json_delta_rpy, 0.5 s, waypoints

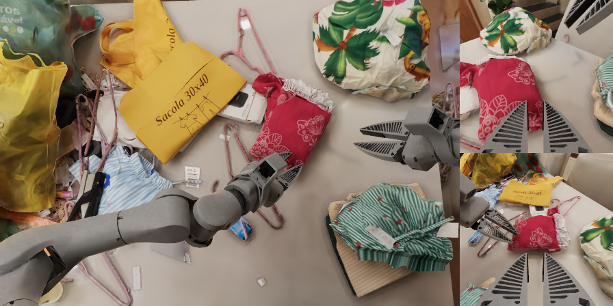R 427 -238 177, 26 63 -73, 89 -44 -6, 28. L 395 -85 79, 49 -52 -70, -73 -68 -1, 28. Camera 175 -27 1056, 24 9 -97, 2 -100 -9

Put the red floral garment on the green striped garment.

{"right": {"position": {"x": 64.0, "y": 42.3, "z": 13.3}, "rotation": {"roll": 0.2, "pitch": -3.9, "yaw": 1.3}, "grip": 0.25}, "left": {"position": {"x": -1.9, "y": -1.0, "z": -2.0}, "rotation": {"roll": 0.1, "pitch": 0.3, "yaw": -0.1}, "grip": 0.25}}
